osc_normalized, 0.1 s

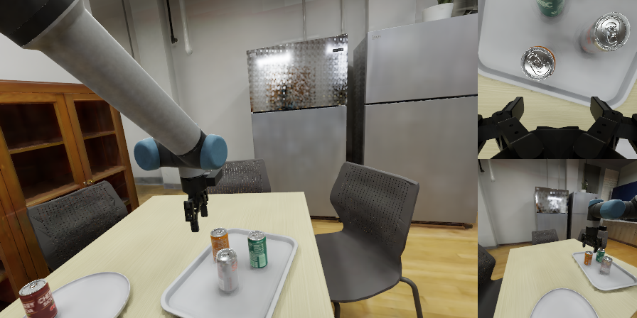R 569 -2 164, 0 0 -100, -99 -14 0, 85. Camera -14 -339 507, 92 30 -23, 29 -95 -10

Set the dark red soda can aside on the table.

[-0.105, 0.134, 0.003, 0.000, 0.000, 0.000, -1.00]
